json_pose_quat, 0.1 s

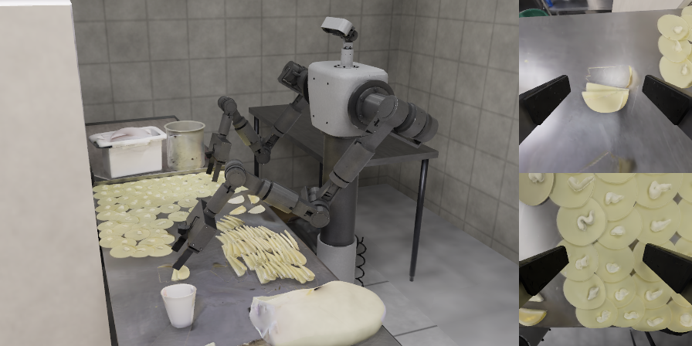R 406 -425 62, 29 1 -96, -1 -100 -1, 94. L 697 250 66, 57 -15 -81, -16 -98 7, 93. Camera 942 1679 862, -32 -88 -34, -94 34 0
{"right": {"position": [0.406, -0.425, 0.062], "rotation": [0.005, -0.989, 0.007, -0.146], "gripper": 0.094}, "left": {"position": [0.697, 0.250, 0.066], "rotation": [0.058, 0.948, -0.068, 0.306], "gripper": 0.093}}

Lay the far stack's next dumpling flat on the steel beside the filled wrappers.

{"left": {"position": [0.697, 0.249, 0.052], "rotation": [0.062, 0.948, -0.067, 0.303], "gripper": 0.094}}
